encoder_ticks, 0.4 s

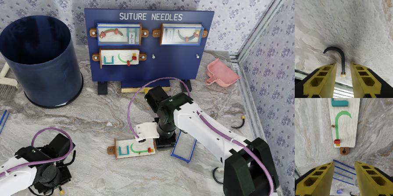R joints 29 104 78 -63 -1 -68, 289 -141 71, 0 0 -100, 99 11 0, 44. L joints -34 78 36 -47 0 -62, 161 203 13, 0 0 -100, 50 -86 0, 28. Camera -1 2 841, 51 -11 -85, -4 -99 11
2383,3236,2930,1334,2042,1276,44,1666,2939,2459,1511,2052,1342,28

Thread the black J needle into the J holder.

2383,3236,2930,1335,2042,1276,44,1668,2940,2458,1512,2052,1344,0
